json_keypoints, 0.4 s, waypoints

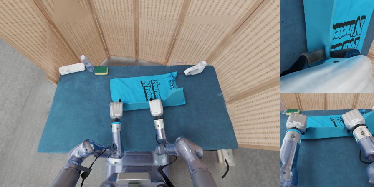R 467 -116 71, 54 4 -84, 83 15 54, 8, tips 15 97 116, 1 107 146, -5 80 82, -21 79 76, -36 78 70. L 442 138 72, 52 4 -86, 86 4 52, 8, tips -12 98 116, 6 108 145, 12 75 84, 26 81 77, 40 82 66. Camera 227 -18 859, 37 0 -93, 2 -100 1
{"right": {"points": [401.6, -121.3, 171.5, 455.6, -118.1, 63.4, 478.3, -114.0, 78.4], "thumb": [14.7, 97.0, 116.1], "index": [1.4, 107.1, 146.0], "middle": [-5.5, 79.8, 82.3], "ring": [-21.3, 78.5, 76.1], "little": [-36.0, 78.3, 70.3]}, "left": {"points": [380.6, 133.5, 175.0, 454.4, 138.5, 79.5, 430.5, 137.4, 65.0], "thumb": [-11.6, 97.7, 116.0], "index": [5.9, 107.7, 145.5], "middle": [11.9, 74.7, 83.9], "ring": [25.8, 81.2, 76.7], "little": [40.4, 82.3, 66.2]}}

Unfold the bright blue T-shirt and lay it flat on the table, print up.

{"right": {"points": [401.0, -121.1, 171.4, 458.3, -117.6, 65.6, 474.8, -114.6, 76.5], "thumb": [14.7, 96.9, 116.4], "middle": [-5.4, 79.8, 82.2]}, "left": {"points": [381.7, 135.5, 182.5, 466.9, 141.1, 94.0, 420.8, 139.0, 66.0], "thumb": [-10.4, 93.0, 124.3], "index": [5.2, 117.3, 149.7], "ring": [25.8, 81.2, 76.8]}}
